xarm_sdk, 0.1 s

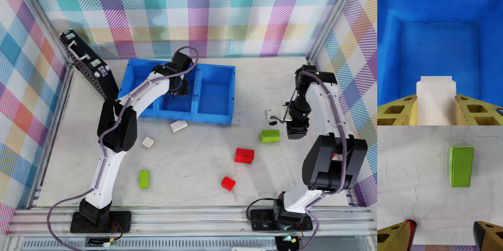R 279 -344 152, -1 1 -100, 100 2 -1, 59. L 510 46 81, 49 -4 -87, -12 -99 -2, 31. Camera -165 -12 950, 50 1 -87, -1 -100 -2
right.set_servo_cartesian([279.2, -344.4, 151.5, -179.5, -0.5, 90.9])
right.set_gripper_position(526)
left.set_servo_cartesian([509.6, 46.0, 80.8, -178.9, -29.4, -7.2])
left.set_gripper_position(274)

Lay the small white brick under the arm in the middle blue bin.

right.set_servo_cartesian([278.9, -344.3, 151.6, -179.4, -0.5, 90.9])
left.set_servo_cartesian([511.4, 43.1, 78.7, -179.7, -29.7, -7.0])
left.set_gripper_position(0)
